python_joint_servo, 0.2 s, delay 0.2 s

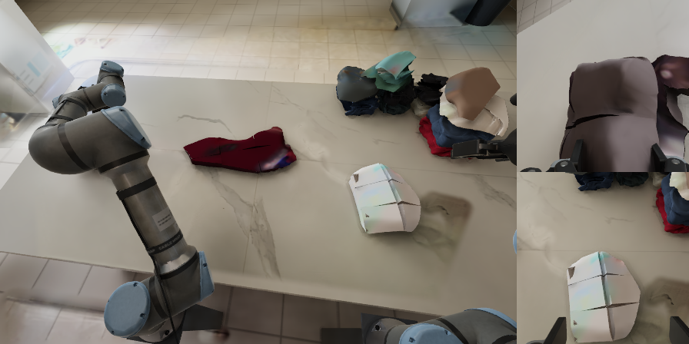R joints -71 -53 -111 -76 81 16, 380 -406 435, 50 0 -87, 1 -100 1, 87. L joints -55 -138 -61 -75 131 -48, 608 826 126, -42 50 -76, 87 -1 -49, 58. Camera 7 4 875, 54 11 -84, 13 -99 -4
right.servo_j([-1.236, -0.930, -1.946, -1.335, 1.406, 0.272])
right.gripper.move(0.087)
left.servo_j([-0.959, -2.406, -1.066, -1.314, 2.280, -0.842])
left.gripper.move(0.058)

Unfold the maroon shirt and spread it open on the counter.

left.servo_j([-0.913, -2.258, -1.256, -1.099, 2.170, -0.787])
left.gripper.move(0.019)
